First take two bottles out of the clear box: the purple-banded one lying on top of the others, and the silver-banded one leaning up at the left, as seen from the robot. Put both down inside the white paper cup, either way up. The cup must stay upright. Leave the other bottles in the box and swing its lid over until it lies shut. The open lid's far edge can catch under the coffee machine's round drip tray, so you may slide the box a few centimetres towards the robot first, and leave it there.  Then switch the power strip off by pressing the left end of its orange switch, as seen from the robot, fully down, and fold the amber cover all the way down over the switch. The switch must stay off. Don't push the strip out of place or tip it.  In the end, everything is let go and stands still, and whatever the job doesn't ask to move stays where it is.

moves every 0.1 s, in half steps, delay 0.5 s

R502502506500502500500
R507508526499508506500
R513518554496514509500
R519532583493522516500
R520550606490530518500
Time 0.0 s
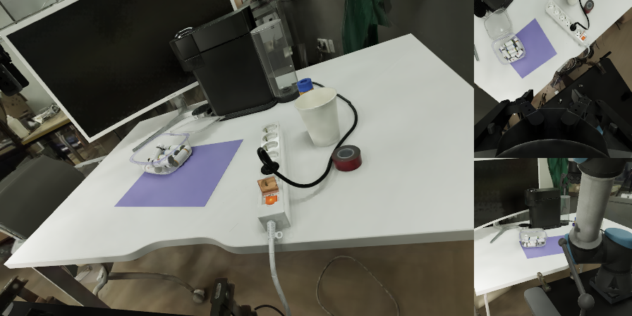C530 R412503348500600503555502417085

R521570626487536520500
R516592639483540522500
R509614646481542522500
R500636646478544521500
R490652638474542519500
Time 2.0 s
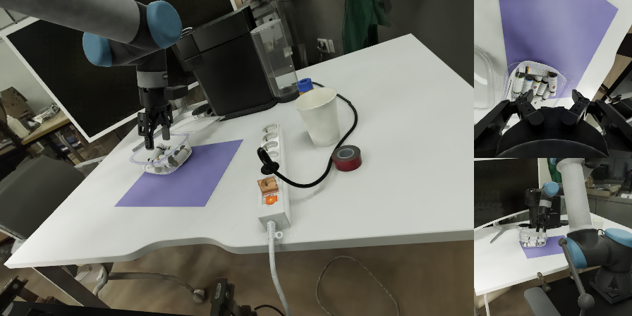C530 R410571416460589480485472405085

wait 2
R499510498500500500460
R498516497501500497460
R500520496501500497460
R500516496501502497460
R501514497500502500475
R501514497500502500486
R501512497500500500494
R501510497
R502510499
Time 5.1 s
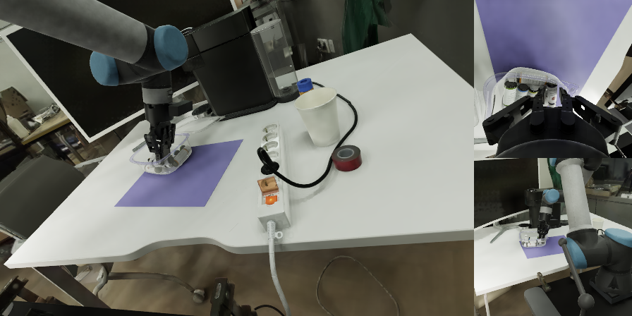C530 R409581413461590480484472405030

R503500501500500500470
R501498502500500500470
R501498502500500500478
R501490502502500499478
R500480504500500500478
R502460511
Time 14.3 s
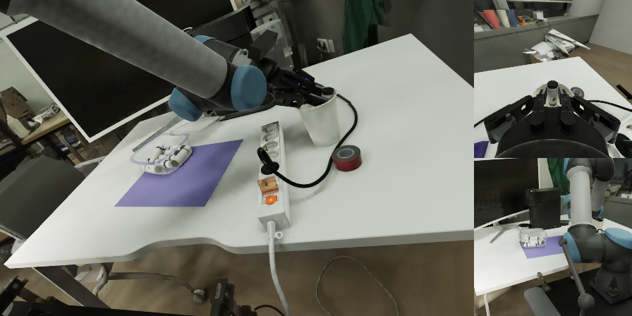C530 R522566383573555460452500412029

R482400509499486510500
R464386518498474520500
R440384528498464527500
R430392532498466527500
R421398536497466528500
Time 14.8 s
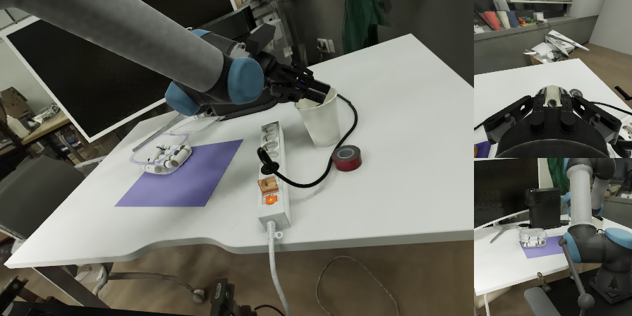C530 R522561383573555460452500412029

R420398534497466528500
R449434520497478518500
R478470507500490507500
hold
hold
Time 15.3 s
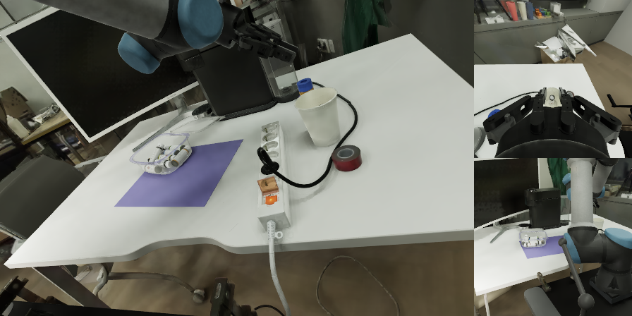C530 R512537389570567474472493404029

R501496497
R501496497
hold
hold
hold
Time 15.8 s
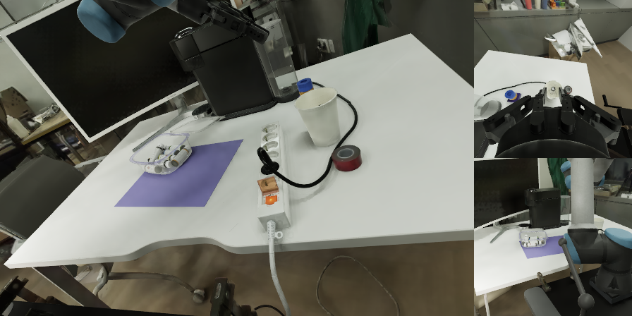C530 R503527393565574482485489402029

hold
R493508507499496503500
R472528530499486513500
R441556563494472525500
R403584594492458536500
R367604612489446547500
R333614622491436553500
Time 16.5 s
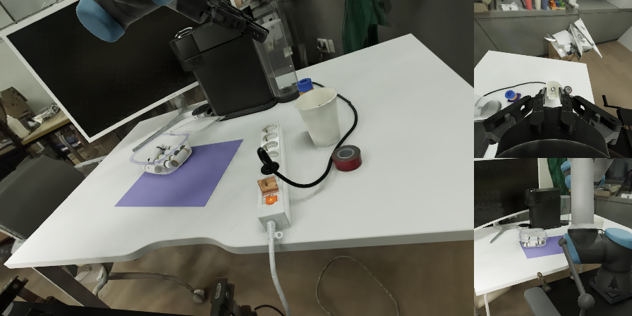C530 R503527393565574482485489402029

R303616622491430557500
R280614615492426559500
R267604600493428561500
R265588582497430559500
R273572563499436555500
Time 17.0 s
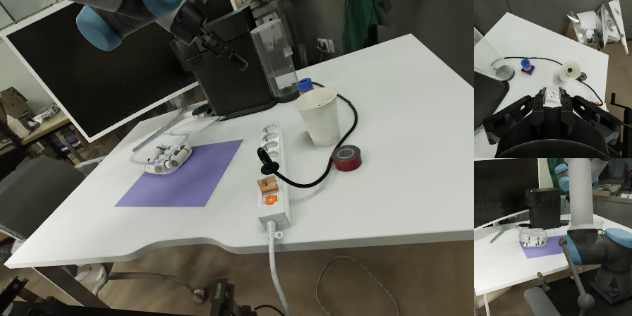C530 R484542410548587495517485403029

R291556547500444549500
R324542533501456542500
R365530522501466532500
R418518512503480519500
R463510505501490509500
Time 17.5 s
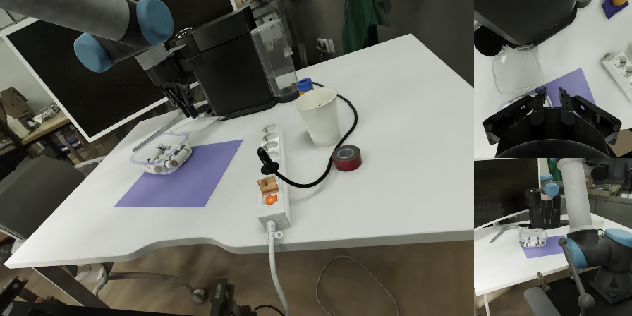C530 R433565433502600506571503429029

R489506502
R497506502
R497506502
R497506502
R498504501
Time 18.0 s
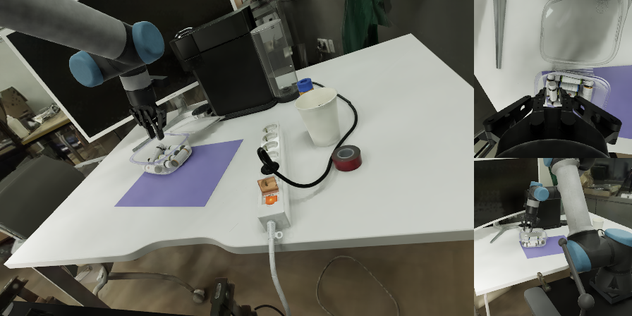C530 R401572439474596504585525453029

hold
hold
hold
R499506503494498499500
R500510504490494499500
